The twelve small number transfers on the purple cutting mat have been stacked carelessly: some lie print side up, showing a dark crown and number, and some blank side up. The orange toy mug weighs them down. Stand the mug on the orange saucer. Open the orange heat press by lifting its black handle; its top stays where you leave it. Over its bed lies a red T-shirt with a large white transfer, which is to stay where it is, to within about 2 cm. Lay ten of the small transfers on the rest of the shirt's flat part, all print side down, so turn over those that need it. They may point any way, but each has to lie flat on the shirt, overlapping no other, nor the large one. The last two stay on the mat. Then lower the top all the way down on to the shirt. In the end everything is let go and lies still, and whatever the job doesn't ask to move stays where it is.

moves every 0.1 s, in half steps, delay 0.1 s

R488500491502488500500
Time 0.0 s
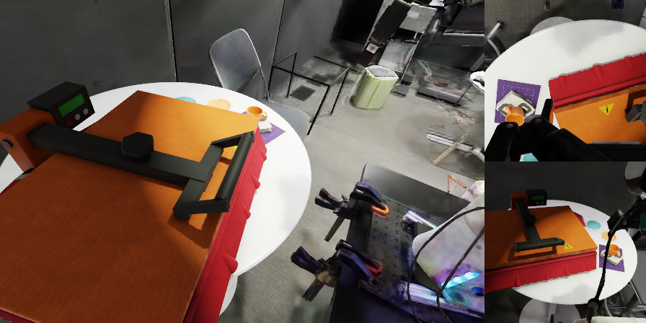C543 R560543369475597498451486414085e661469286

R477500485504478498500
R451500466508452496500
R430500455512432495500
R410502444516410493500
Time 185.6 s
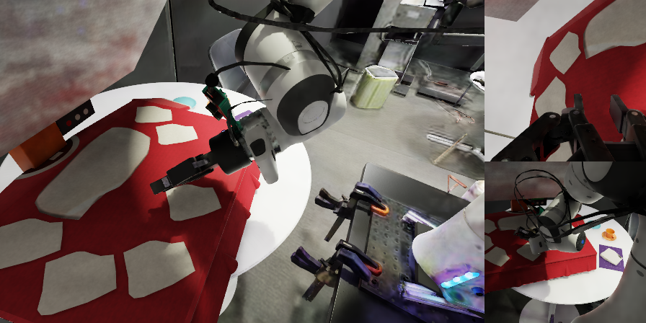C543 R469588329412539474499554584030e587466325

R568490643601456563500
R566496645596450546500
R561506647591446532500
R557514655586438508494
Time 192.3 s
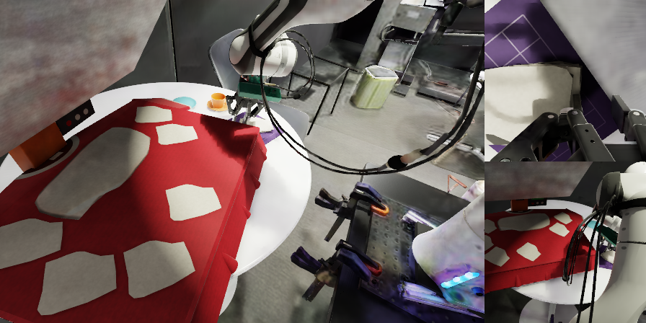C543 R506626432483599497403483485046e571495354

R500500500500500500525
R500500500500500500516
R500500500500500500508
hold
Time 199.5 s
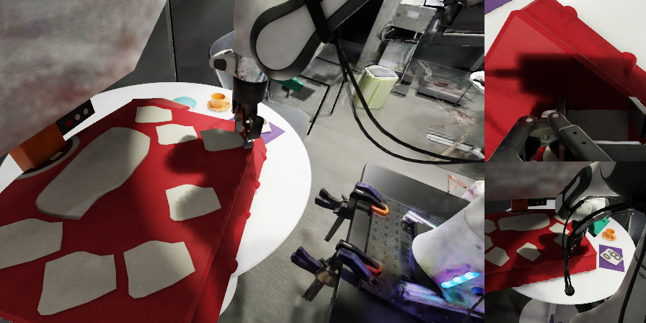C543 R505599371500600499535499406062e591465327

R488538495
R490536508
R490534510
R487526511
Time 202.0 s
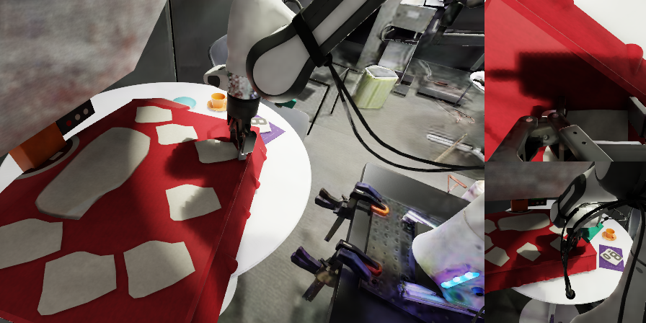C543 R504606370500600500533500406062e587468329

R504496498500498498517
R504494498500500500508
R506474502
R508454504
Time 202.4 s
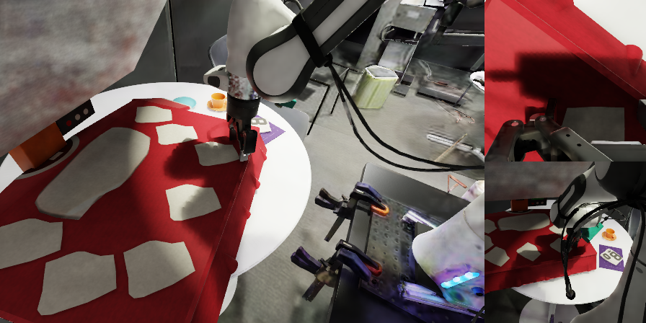C543 R504606370500600500533500406078e587467329

R509444518498512500495
R511440533496524502500
R507456564494552504485
R504474592490576506489
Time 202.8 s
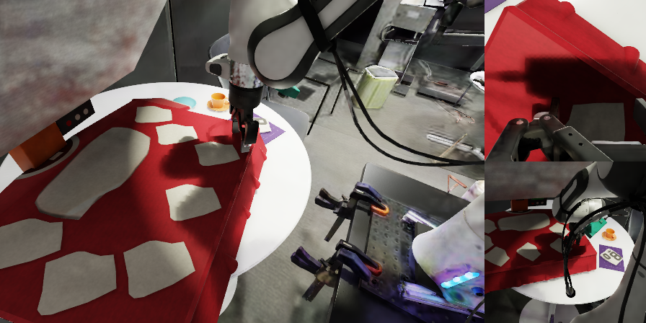C543 R505599375500600500524500403072e590466328

R503492616488596507478
R498504630486606507488
R492514638486610509476
R486518639484612509485
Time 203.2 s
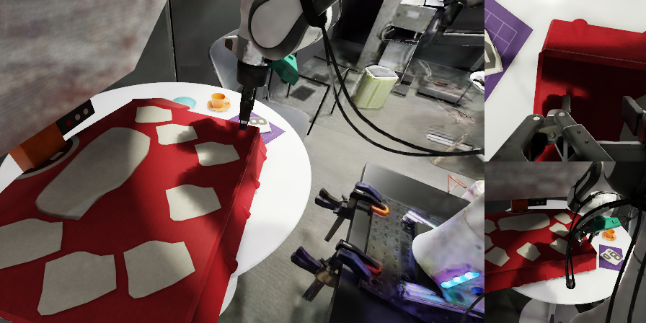C543 R508596396495600497466496406046e589468333

R482520639484614509475
R480520641484614509483
R480522639484614509475
R480524637484614509480
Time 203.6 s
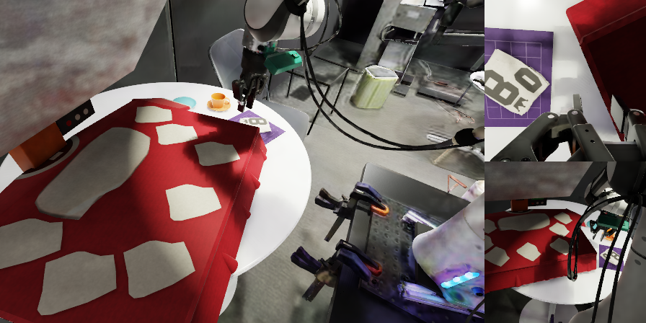C543 R508597417488599497420488441019e585474341

R481536615486602507481
R482546595486590507491
R481584569490558506492
R482616553492534504500
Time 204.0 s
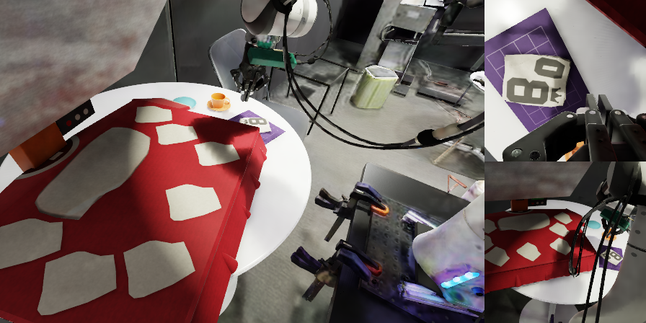C543 R508603429485599497403485479004e580481348

R482628537496516504500
R483626529498510504500
R483600521500506506496
R483574517500504506514
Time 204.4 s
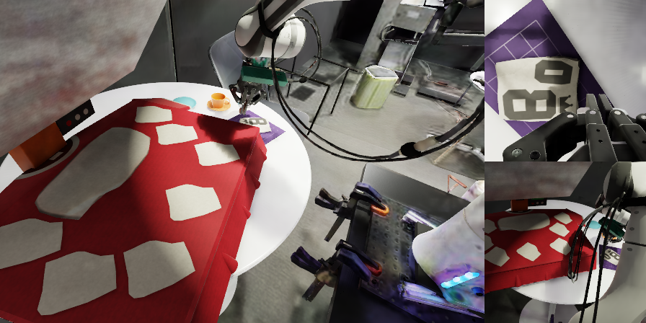C543 R508619432486599497402486483003e576489353

R483548513500502508500
R483534513500502508500
R485524511500502508493
R487522511500502508486
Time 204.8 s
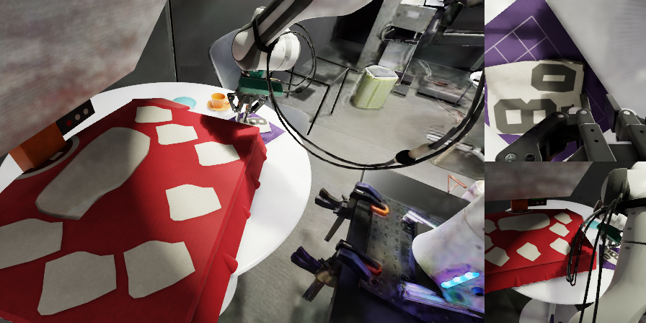C543 R507623432486599497402486484016e574493355

R490520510500502508488
R490518510500502506500
R490516508500502506500
R490514508500502506500
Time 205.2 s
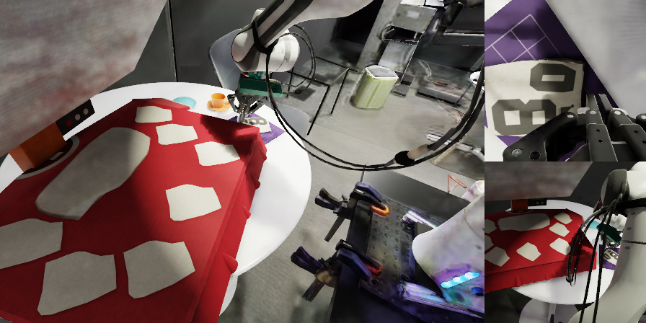C543 R507623433486599497402486484004e574493355

R492514508500502506500
R492514508500502506496
R494514506500500506514
R496510506
R498506504
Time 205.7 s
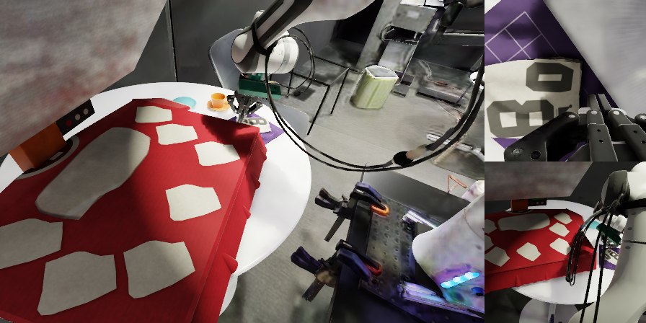C543 R506625433484599497402484485011e574494356

R498500502500498502493
R498498500500498500486
R498496498500498500488
hold
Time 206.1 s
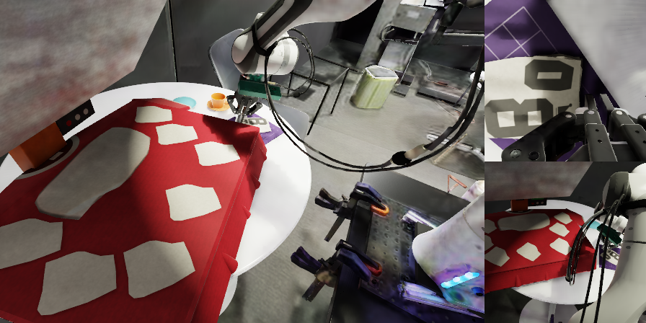C543 R506625434483598497403483484004e574495357

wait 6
R504504498
R506508498
R506510498
R506512498
R506510500
R504508500
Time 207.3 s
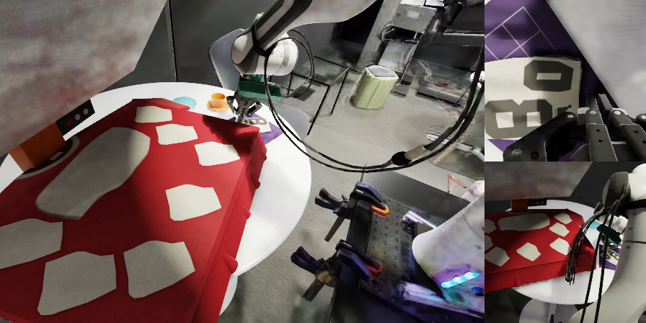C543 R506626433483599497403483484004e574495357

R504506502
R504504502
R502504502
R502504502
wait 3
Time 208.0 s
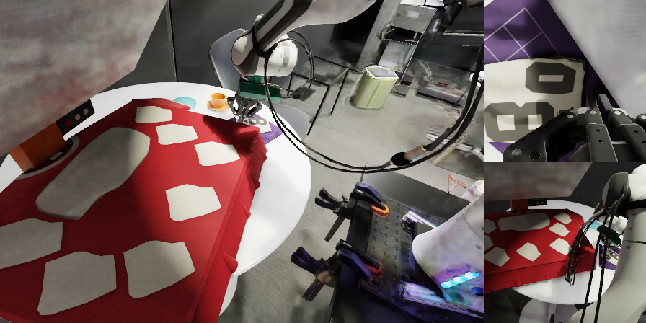C543 R506627433483599496403483484004e574496357

R500500502502500500540
R498500502502500500540
R500500502502500500540
R500500500500500500540
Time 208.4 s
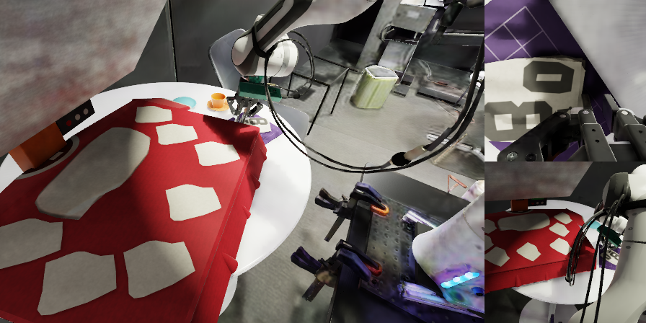C543 R506627434483599497403483484028e574496357

R500500498500500500540
R500500498500500500534
R500500498500500500525
R500500498500500500516
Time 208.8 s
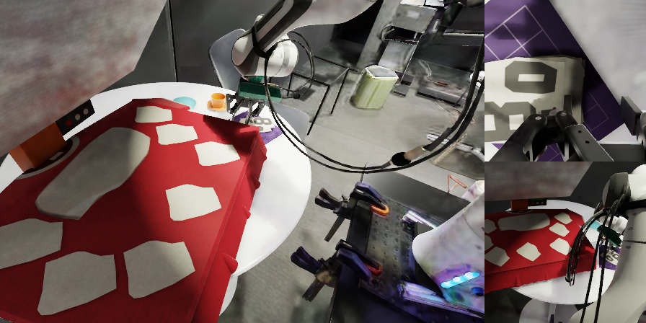C543 R506627434483599497403483484059e574496357

R500500498500500500508
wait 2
R504490498500498500500
R508478500500494500500
R524478503502474498500
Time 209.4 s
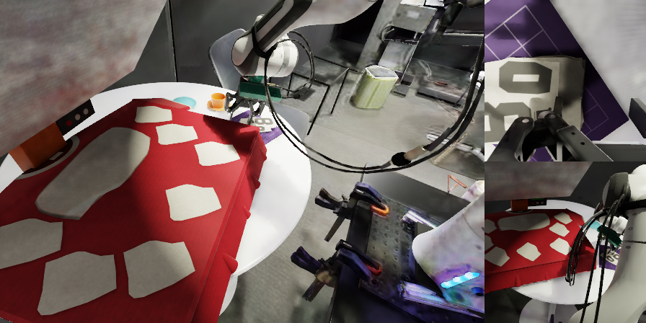C543 R506627434483599497403483483067e574495357

R538478506504454496500
R566482509506428492506
R586486508508408490506
R598488504507394488508
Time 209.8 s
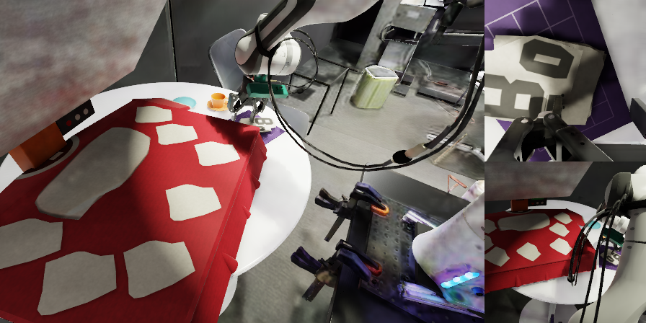C543 R514627437487599498416487448073e577494359

R602488503507388488500
R602486501507384488507
R600486501507384488500
R598484498507386488507
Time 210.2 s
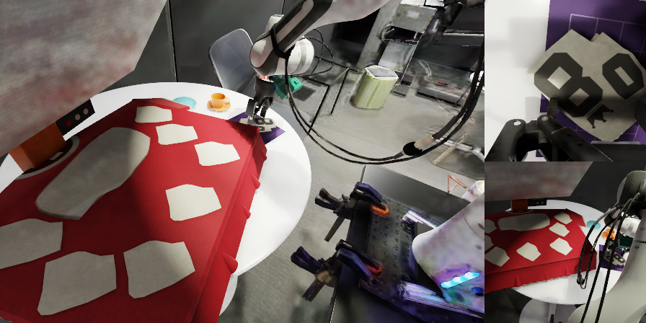C543 R528628440494600497459495409080e584492362

R594484498509388488500
R578484498506406490500
R562486499506422492500
R538496498506450496500
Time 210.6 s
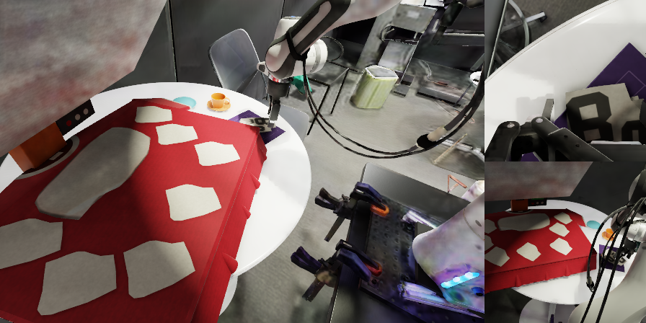C543 R538629441499600498501498400083e588490363

R522506497504470498500
R512510497502486498500
R506510498502492498500
R504506502
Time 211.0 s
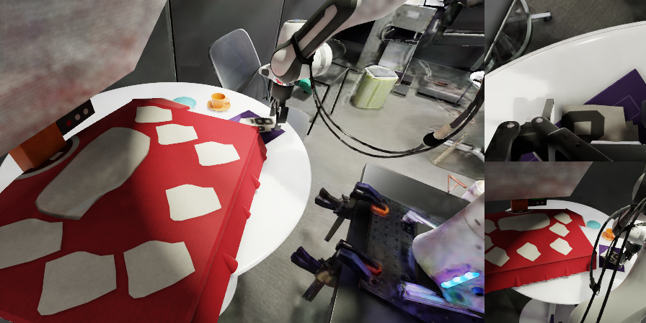C543 R541631440500600499513499401083e589490364

R504504506
R504500506
R504498508
R504498508
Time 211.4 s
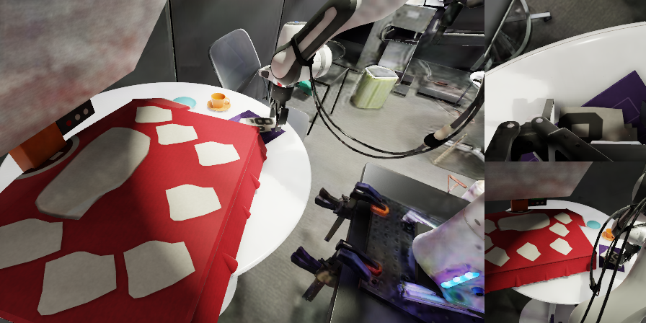C543 R541631439500600499514499401083e589490364

R504498508
R502498506
R502498504
hold
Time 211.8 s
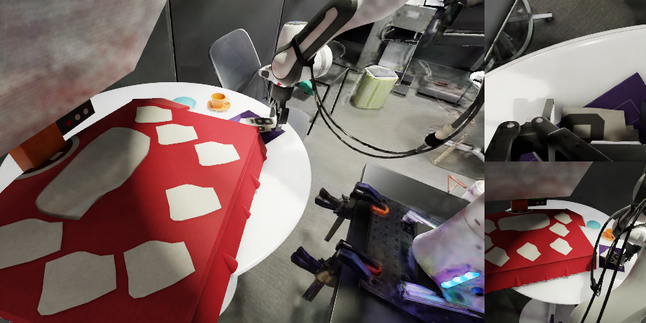C543 R541631440500600500515500401083e590490364

hold
hold
hold
hold
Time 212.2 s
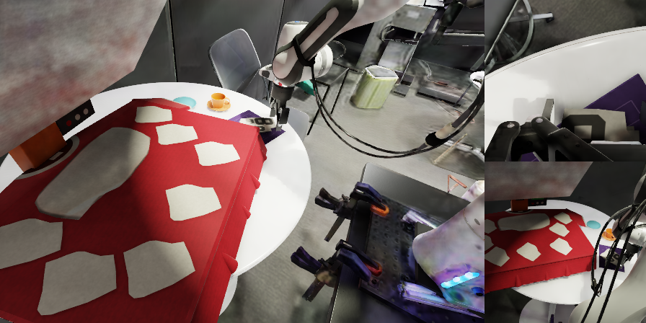C543 R541631440500600500515500401083e590490364

hold
hold
hold
R500500500500500500470
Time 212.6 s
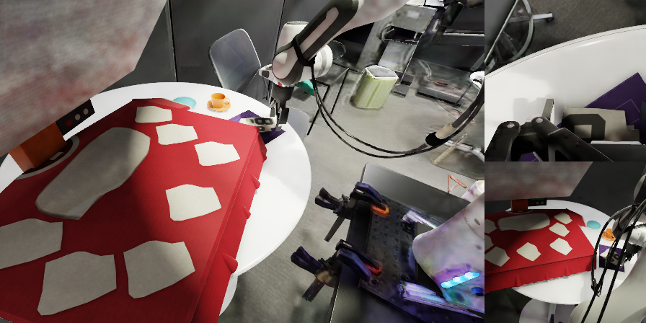C543 R541631440500600500514500401082e590490364

R500500500500500500470
R500500500500500500472
R500500500500500500482
R500500500500500500491
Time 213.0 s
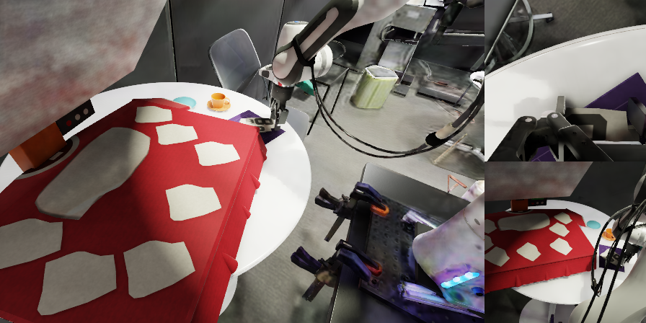C543 R541631440500600500514500401063e590490364

R500500500500500500491
R500496500500500500491
R500494500
R500486500
R500478500
R500458500
R500442500
R502404496
R504374490
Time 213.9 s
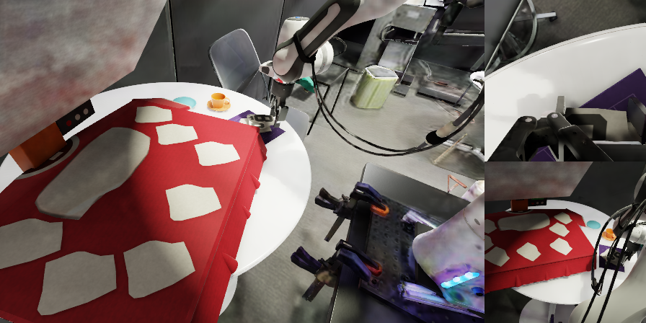C543 R540624442499600502514502401063e592486361

R505354480
R505344474
R497378444494496500490
R488414417494492500490
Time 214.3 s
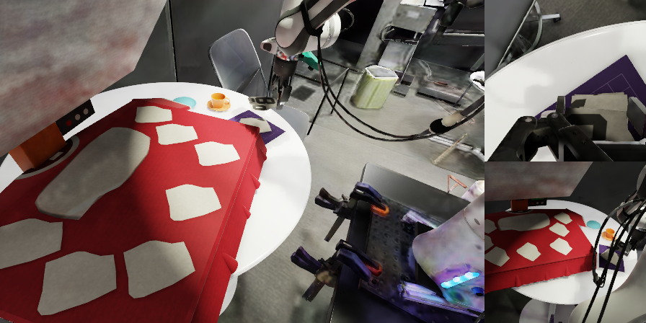C543 R539605443500600503515503401063e594479355

R470460374494484500490
R457490344494478498490
R450502332494476498490
R449502336498476500490
